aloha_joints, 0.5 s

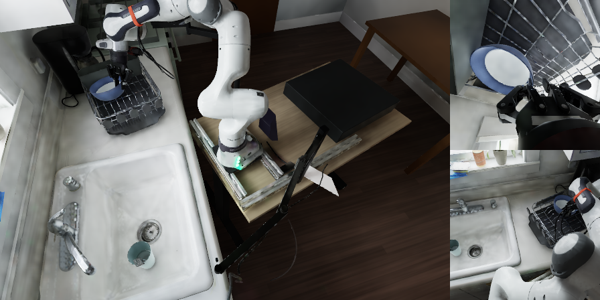R joints -122 40 65 -106 -10 119 -92, 330 -509 145, 36 31 -88, -61 79 3, 34. Camera 336 534 922, -28 -49 -82, -87 49 0
[-2.121, 0.703, 1.126, -1.848, -0.169, 2.083, -1.611, 0.39]

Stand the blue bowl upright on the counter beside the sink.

[-2.093, 0.721, 1.106, -1.832, -0.187, 2.102, -1.594, 0.39]
